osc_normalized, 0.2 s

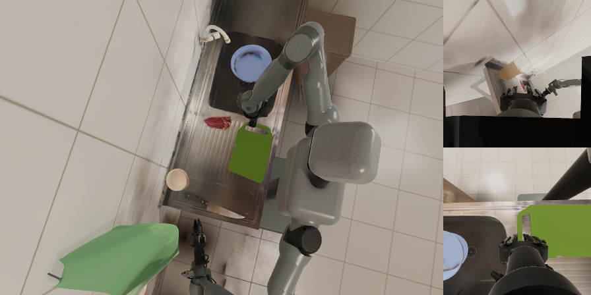R 243 -280 183, -18 0 -98, 0 100 0, 23. L 407 283 271, 35 -93 -14, -45 -29 84, 35. Camera 315 160 1578, 5 -19 -98, -97 -25 0

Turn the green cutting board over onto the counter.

[0.001, 0.000, -0.026, 0.000, 0.000, 0.000, 1.00, 0.000, 0.000, 0.000, 0.000, 0.000, 0.000, 0.20]
